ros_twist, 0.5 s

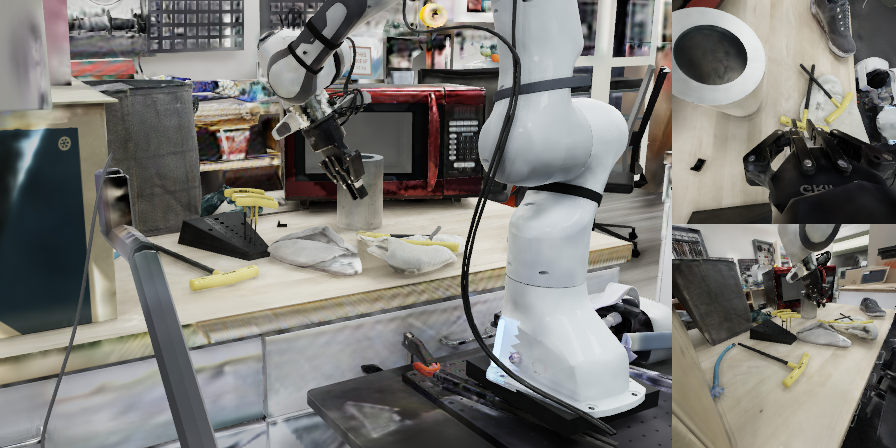R 521 5 104, -21 -44 -87, -97 -1 24, 23. Camera -737 744 415, 85 -47 -25, -48 -88 0

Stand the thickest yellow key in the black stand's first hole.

twist: {linear: {x: -0.050, y: -0.029, z: -0.035}, angular: {x: -0.30, y: -0.05, z: -0.23}}
gripper: {position: 0.023}
